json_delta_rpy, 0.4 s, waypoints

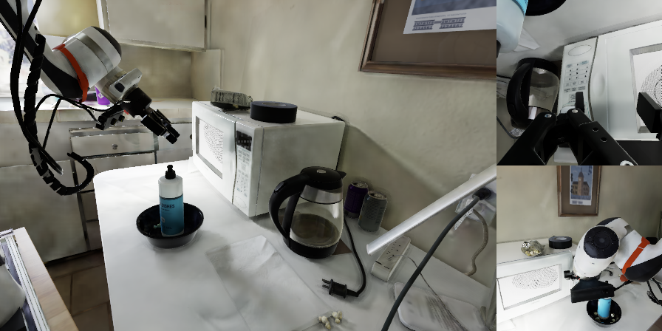R 474 139 253, 54 -49 -68, 65 76 -4, 57. Camera 70 -513 465, 70 61 -36, 67 -74 7

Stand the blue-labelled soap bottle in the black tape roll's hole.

{"arm": {"position": {"x": -58.5, "y": -1.1, "z": -15.5}, "rotation": {"roll": -2.4, "pitch": -3.1, "yaw": -12.5}, "grip": 0.77}}
